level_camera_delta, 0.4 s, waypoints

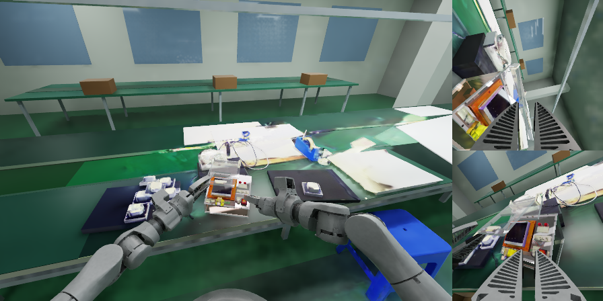R 96 527 538, -48 49 73, 87 39 30, 22. L -77 484 584, 55 -2 83, 17 -98 -14, 30. Base. Camera 685, 0 50 87, 100 -1 0

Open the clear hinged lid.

R507495497501498512510 L502447507501496498499 B500500500
